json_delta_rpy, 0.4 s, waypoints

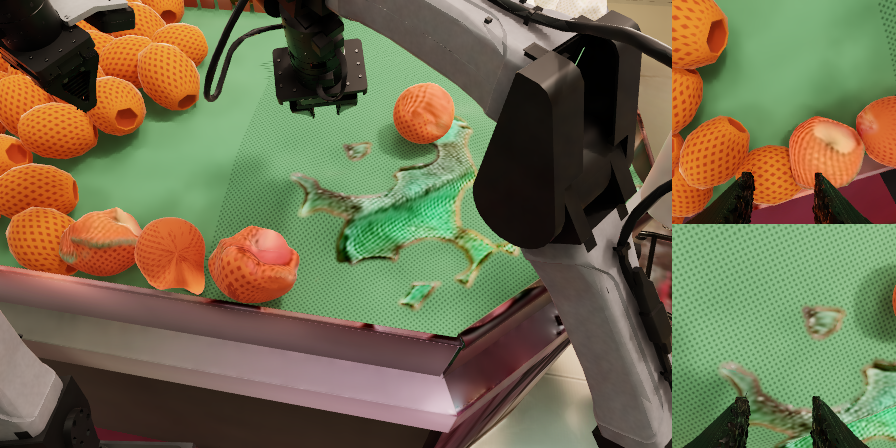R 413 34 163, 40 0 -92, 11 -99 5, 33. L 362 315 223, 17 2 -99, -59 -80 -12, 32. Camera -84 -8 559, 61 4 -79, 3 -100 -3

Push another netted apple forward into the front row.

{"right": {"position": {"x": 102.6, "y": -135.7, "z": -3.9}, "rotation": {"roll": 5.7, "pitch": -5.7, "yaw": -26.4}, "grip": 0.34}, "left": {"position": {"x": -0.1, "y": 0.0, "z": 0.1}}}
